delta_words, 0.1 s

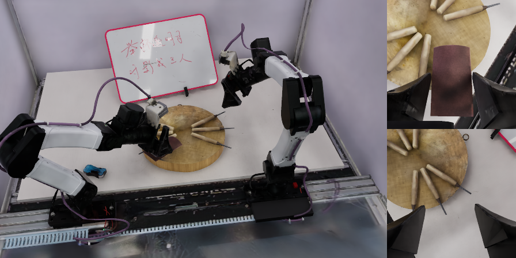R 119 861 1063, -73 63 28, 37 2 93, 84. L -101 932 903, 66 51 54, 68 -12 -72, 66. Camera 1041, 0 69 72, 100 0 0

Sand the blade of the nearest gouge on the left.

R right 4 down 3 cw 1 tipright 1 open 1 L right 30 up 18 away 4 tipaway 5 cw 17 tipright 1 close 20
